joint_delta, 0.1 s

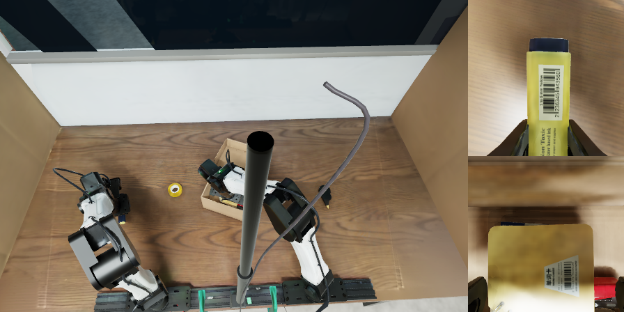R joints 42 122 90 -50 18 65, 350 4 55, 29 -15 -95, -39 -92 2, 91. L joints 31 92 54 -33 8 18, 301 407 79, 34 6 -94, 21 -98 1, 25. Camera -119 28 1008, 56 -4 -83, -5 -100 1

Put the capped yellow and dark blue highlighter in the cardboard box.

R498468539455494492499 L500500500500500500483
